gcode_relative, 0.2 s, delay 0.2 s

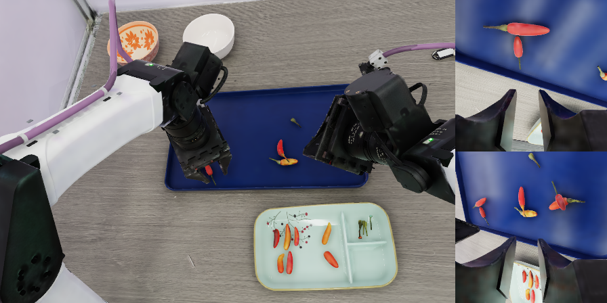R 317 10 82, 53 51 -68, -2 -80 -60, 27. L 293 190 59, 14 4 -99, 46 -89 3, 29. Camera 0 0 704, 44 22 -87, 10 -97 -20

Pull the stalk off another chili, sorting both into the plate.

T1 G91 G1 X1.1 Y0.8 Z0.5 A0.2 B-0.2 C-0.1 S27.7
T2 G91 G1 X2.5 Y4.6 Z-2.7 A0.7 B-0.1 C0.7 S29.9
